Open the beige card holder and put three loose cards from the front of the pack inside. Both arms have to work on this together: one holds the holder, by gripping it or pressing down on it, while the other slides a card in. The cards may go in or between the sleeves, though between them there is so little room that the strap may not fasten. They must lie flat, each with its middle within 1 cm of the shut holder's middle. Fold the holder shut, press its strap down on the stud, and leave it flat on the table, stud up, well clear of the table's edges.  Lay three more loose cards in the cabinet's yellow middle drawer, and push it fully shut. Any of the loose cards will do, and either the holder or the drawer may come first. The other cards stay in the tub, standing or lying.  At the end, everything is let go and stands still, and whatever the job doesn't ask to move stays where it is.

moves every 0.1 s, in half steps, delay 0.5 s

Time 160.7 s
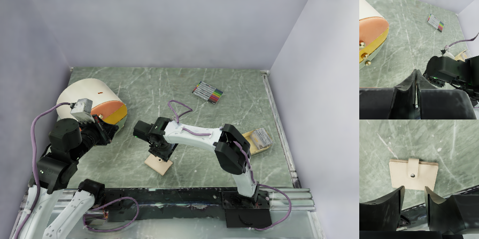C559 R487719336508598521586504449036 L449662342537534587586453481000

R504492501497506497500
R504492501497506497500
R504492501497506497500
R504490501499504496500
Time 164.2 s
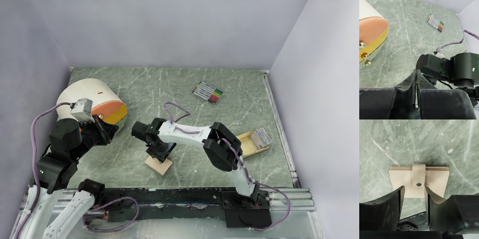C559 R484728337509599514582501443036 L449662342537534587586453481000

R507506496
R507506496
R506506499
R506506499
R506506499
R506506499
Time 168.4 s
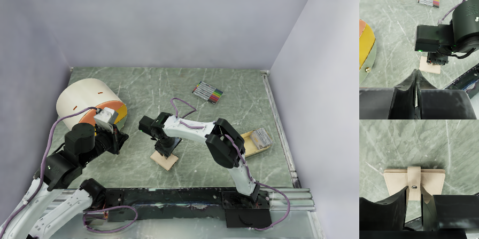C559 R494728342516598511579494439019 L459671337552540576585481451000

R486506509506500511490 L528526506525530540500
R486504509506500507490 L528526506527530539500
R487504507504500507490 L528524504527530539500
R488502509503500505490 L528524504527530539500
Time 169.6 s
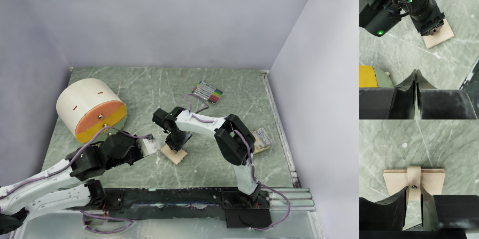C559 R503728349515598511575496434019 L474686333559558557543537418000

R487502507503500505490 L532514505526532533500
R487502507503500505490 L534514505526534533500
R487502507503500505490 L536510505525534531500
R487502507503500505490 L538508506525534531500
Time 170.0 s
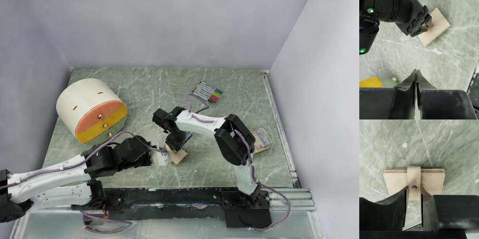C559 R503728349515598511575496434019 L479693331555567550515550415000

R487502507503500505490 L542508505525534531500
R487502507503500505490 L547512510525534529500
R488502509503500505490 L550516514525534529500
R487502507503500505490 L552530522522530524500
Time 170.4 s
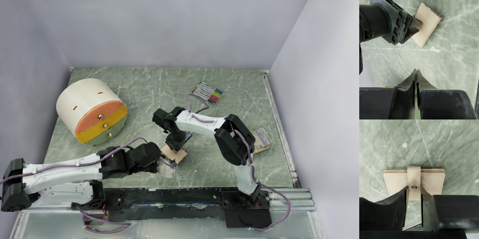C559 R503728349515598511575496434019 L483700329549574545488557419000

R488502509503500505490 L553534527520524518500
R487502507503500505490 L551530530517520511500
R487502507503500505490 L543524530515512503500
R487502507 L535516527512508497500
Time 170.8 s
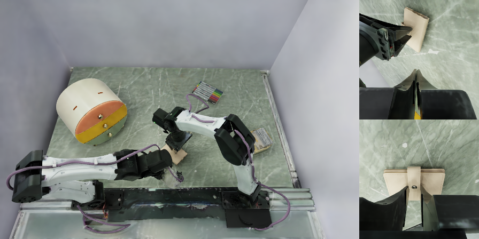C559 R503728349515598511575496434019 L488707328542581542462557427000

R487502507503502505490 L526512527509502494500
R487502507503502505490 L518512525507500496500
R488502509503502505490 L509516523506498499500
R487502507503502505490 L502518520
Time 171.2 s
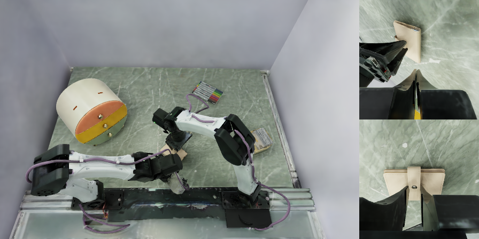C559 R503728349515598511575496434019 L494716330536584541445555436000

R487502507503500505490 L500516518
R487502507503502505490 L500516518
R487502507503502505490 L500516518
R487502507503500505490 L498512517
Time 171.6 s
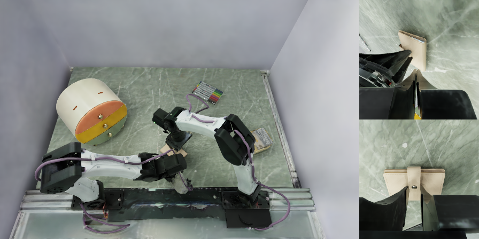C559 R503728349515598511575496434019 L498718332539582542444557440000

R487502507503500505490 L495508513
R487502507503502505490 L494502511
R487502507503502505490 L494502510
R487502507503502505490 L492502510
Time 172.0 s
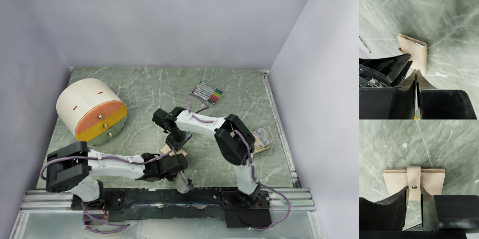C559 R503729349515598511575496434019 L500721333539582543444557440000

R487502507503500505490 L492504510
R487502507503502505490 L491504508
R487502507503500505490 L493502506
R487502507503502505490 L497500503
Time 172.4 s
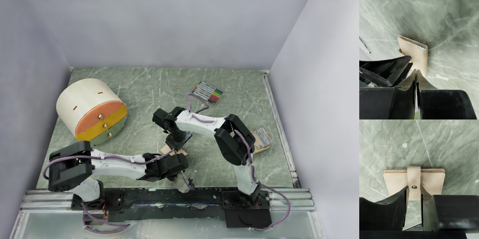C559 R503729349515598511575496434019 L500722334539581543445558440000

R487502507503502505490
R487502507503502505490
R487502507503502505490
R487502507503500505490
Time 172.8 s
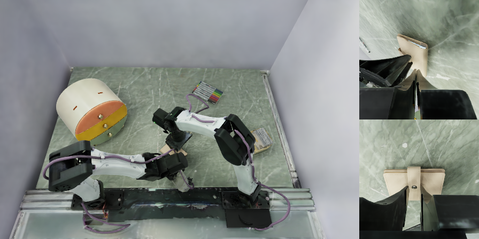C559 R503729349515598511575496434019 L500722335538581543445558440000

R487502507503500505490
R487502507503502505490 L511508506
R487502507503502505490 L521518510
R487502507503500505490 L531524512
R487502507503502505490 L540522514499498496500
R487502507503502505490 L537512510501498494500
R487500507 L534506507502498489500
R487500507 L520514498500500492500
R487500507 L512524491
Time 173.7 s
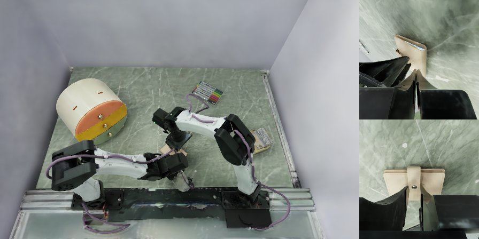C559 R503729349515598511575496434019 L499725335536582544444557440000

R487500507 L506524489
R487500507 L501524485
R491496504498500509490 L499524484492502502500
R497490503494500511490 L498524482493502504500
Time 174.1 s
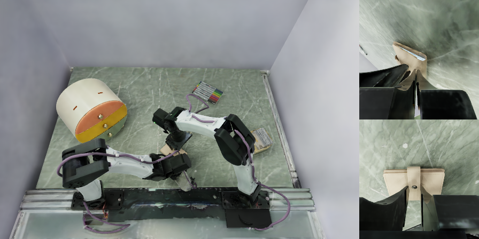C559 R503729349515598511575496435019 L502728337536581545444558440000

R498484502487498517490 L498524482493502504500
R500480502484498522490 L498524482493502504500
R502478502485498517490 L497522484491502504500
R502474502482498522490 L497522484491502504500
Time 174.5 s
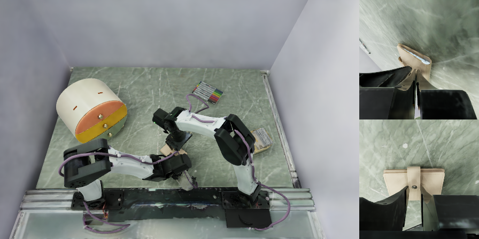C559 R503729349515598511575496435019 L504728338539579548447561441000

R505470503477498525490 L496522482491502504500
R505468505472498531490 L497522484491502504500
R508466507468498531490 L497522484490502502500
R505468505478498523490 L494522483489502504500
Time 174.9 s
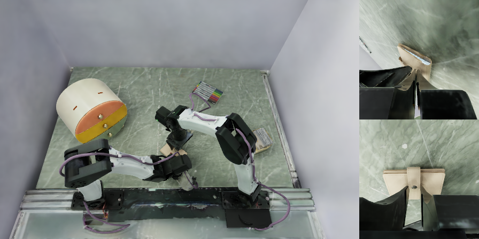C559 R503729349509599505575497434019 L504728338538578549447562442000

R500470498485496516490 L492522481489504504500
R497474495494494510490 L490522482489504506500
R495474495495494507490 L490522482489504506500
R495474495497494507490 L490522482489504506500
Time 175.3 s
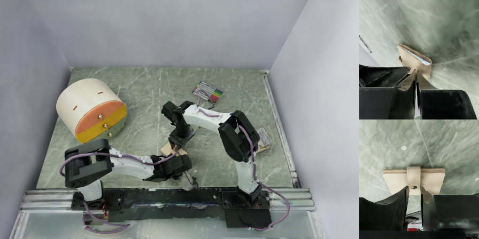C559 R504728350498600493575497434019 L504728338539578549448563442000

R497474497497494505490 L490520482489504506500
R498476498499494504490 L490520482489504506500
R496476499499494504490 L490520482489504506500
R496478499 L490520482489504506500
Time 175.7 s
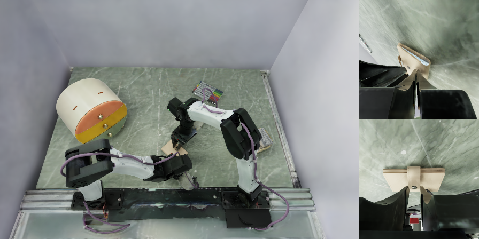C559 R505727350492599487574497433019 L504728338539577550448563442000

R496480499 L490520482489504506500
R496486499 L490522484489504506500
R498490498 L490522484489504506500
R498494498 L490522484489504506500
R498494498 L490522484489504506500
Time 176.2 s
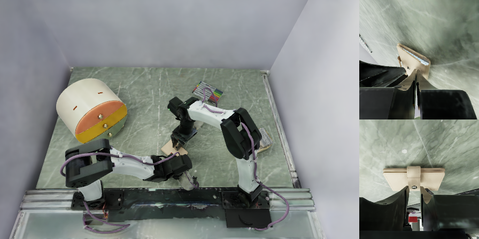C559 R505727350491599486575498434019 L504728338539577550448563442000

R498494498 L490522484489504506500
R498496498 L490524484489504506500
R498496498 L490522484489504506500
R498496498 L490522484489504506500
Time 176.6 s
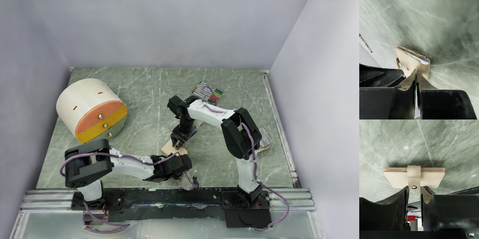C559 R504725350491599486577498436019 L505728338539577550449563442000

R498496498 L490522484489504506500
R498496498 L490522484489504506500
R498496498 L490524484489504506500
R498496498 L490522484489504506500
R498496498 L490522484489504506500
R498496498500502502518 L490522484489504506500
R498496500500502502518 L490522484489504506500
R498498500500502502515 L490524484489504506500
R504510501 L489520486491504508500
R508522500498500492500 L491520486491504508500
R508522500498500492500 L491520486491504508500
R509522502499500494500 L491520486491504506500
R508520500499500494500 L489520486491504508500
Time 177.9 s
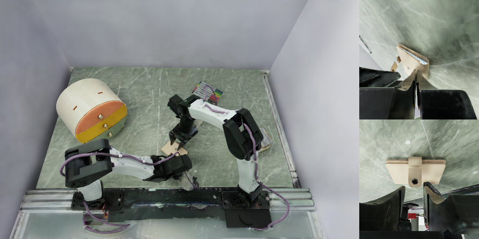C559 R503722350487598486576501435035 L505728338540578549448563442000

R506520501 L489520486491504508500
R519494514 L491520486491504508500
R531468528 L491520486491504506500
R556454533501496494500 L491520486491504508500
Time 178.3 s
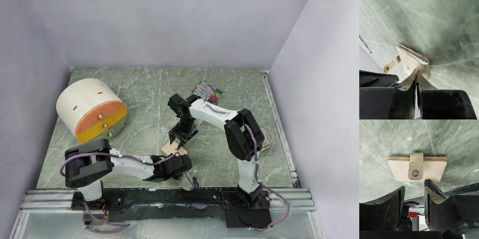C559 R503722350486598487576502435036 L505728338540578549448563442000

R577450533502492489500 L489520486491504508500
R587462516499488484500 L491520486491504506500
R595466504498486482500 L491504486491504508500
R597464504500484482500 L491488486490504508500
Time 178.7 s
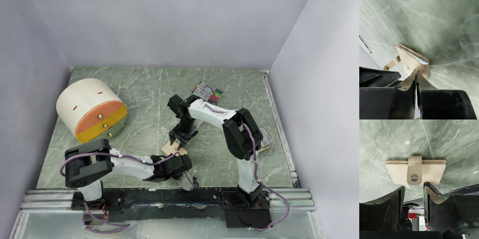C559 R504723351488598485576499434036 L505728338540578549448563442000

R603462502502482481500 L491472488488504509500
R580462501503484487500 L493472487490502508500
R582462499503484487500 L496470493486502511500
R587466496501484485500 L499466504485500514500
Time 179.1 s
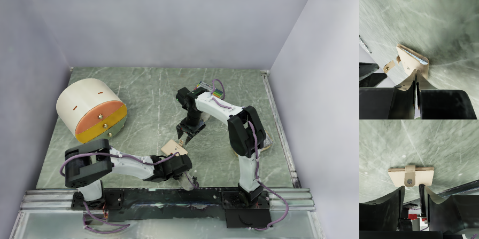C559 R514719356493599484575495434036 L505728338540578549448563442000

R602468497500484482500 L504462511481500518500
R585472496501486484500 L506462519490498512500
R588472491500484482500 L512460526494496511500
R592474488498482482500 L512458528494498510500
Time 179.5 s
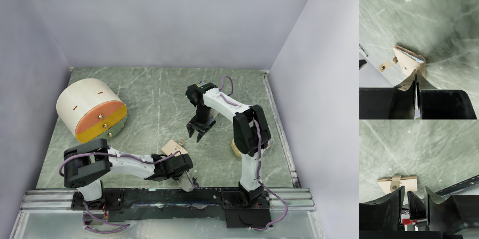C559 R526717358502599483577488438036 L504728336537582543445557439000

R604472490497482478500 L522454534494498511500
R588476489498486482500 L522452536
R592476488498486480500 L520452535499498506500
R593476486498484480500 L517456531498500509500
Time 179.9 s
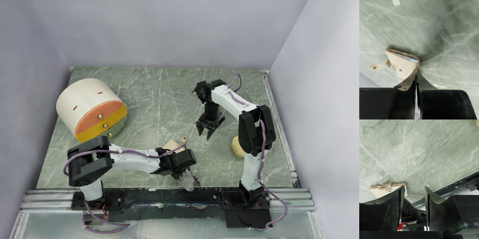C559 R537715360509598483578483440036 L503729334528591531439542433000

R606474487497482478500 L523452538494500511500
R588474489498486482500 L521454539499500506500
R590474489498484480500 L515456534498502509500
R592474488497484478500 L511458532496504511500
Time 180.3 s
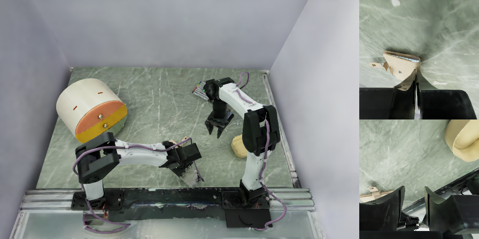C559 R549714361517597484579476444036 L503728334520596522437529428000

R604472490497482476500 L518456535495504513500
R588474489498486480500 L516458535500504508500
R590474489498486480500 L511458534498506509500
R590474491495484478500 L507458531496506511500
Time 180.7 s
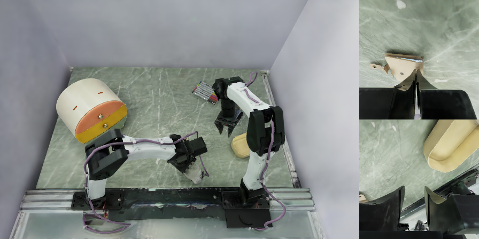C559 R561712362525595484579470447036 L505727335512598513436518425000

R603474492497482476500 L514456536493508514500
R587476494498486480500 L511460534498506509500
R585480496500484480500 L504462530503508505500
R580482501502484481500 L497464523507508503500
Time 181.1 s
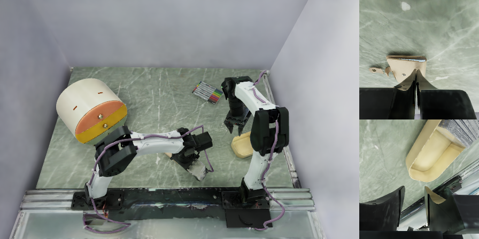C559 R573711363533593484579463450036 L506727336505600504436506423000

R582486503502484481500 L504462528512508497500
R579484504502486481500 L511464532513508495500
R558484502503488485500 L513466534515508493500
R537496500503490487500 L513468532515506493500
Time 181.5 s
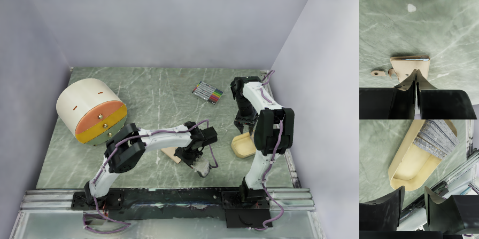C559 R584709362541590483578456455036 L508726337498600496437495423000

R524506499504492491500 L505476525511504496500
R520510496504494491500 L504482518509502496500
R518510498507494492500 L503484512507502496500
R516508501507496492500 L503486505
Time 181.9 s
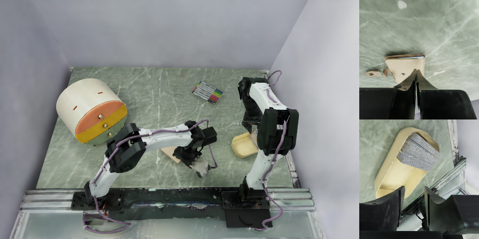C559 R594709363547587484577451459036 L507725336496600493436492424000

R517506502507496492500 L504488501
R517504502507498492500 L504490499
R518506500505498493500 L504492499
R516502499503498493500 L503498497
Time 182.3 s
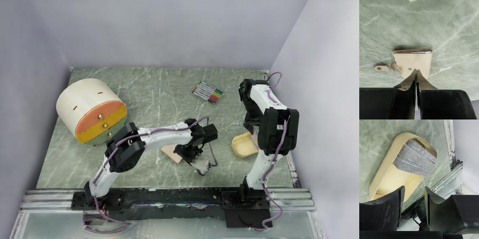C559 R596712363549586484577449461036 L508723340496600497434496425000

R516498497503498493500 L502502498
R514496497503496493500 L502504498
R514496497501496494500 L499504496
R513494495501498494500 L500504498
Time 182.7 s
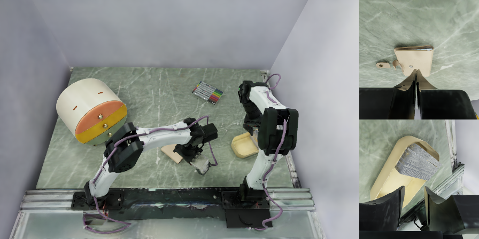C559 R597714363549586486577449461036 L508721340497600499433498425000

R513492495501498494500 L500504498
R511494496 L500504498
R509494496 L500504498
R506492501 L500504498
